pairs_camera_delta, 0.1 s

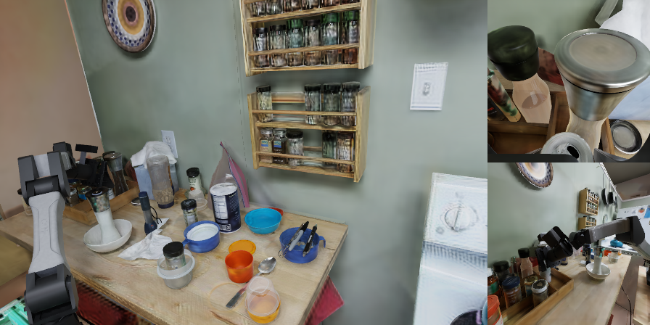R -543 90 1192, 45 12 89, 88 9 -46, 61. Camera 548, -9 -93 -36

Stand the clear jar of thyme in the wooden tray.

position x=-11 y=-16 z=-21 rotation rx=+0.4 ry=-0.2 rz=+0.2
